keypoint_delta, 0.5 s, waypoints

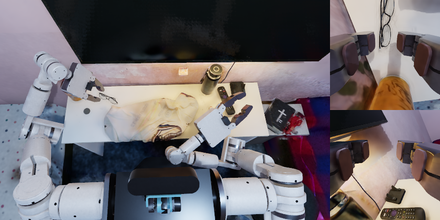R 405 896 392, 79 -9 61, 54 57 -62, 68. L -404 1117 528, 22 97 11, -33 18 -93, 56. Camera 1181, 0 93 36, 100 0 0

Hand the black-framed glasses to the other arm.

R484556482384438511428395583 L515546503505497514496501487
